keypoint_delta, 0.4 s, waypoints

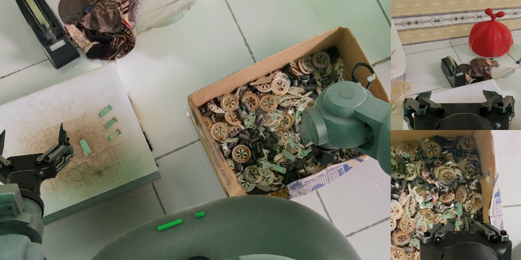R 219 1191 205, -1 100 0, 34 0 -94, 19. L -276 1034 214, -9 61 79, 99 -1 13, 97. Camera 1272, 0 98 20, 100 0 0

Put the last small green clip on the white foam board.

R510541504500500499500500499
